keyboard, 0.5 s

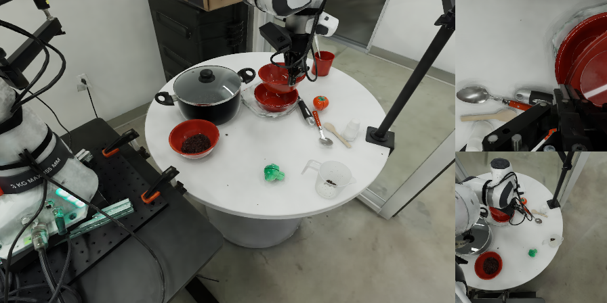R 190 437 669, 0 100 -1, -27 1 96, 3. Camera 594, -3 75 66, 100 4 0

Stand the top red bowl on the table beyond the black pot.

> x3
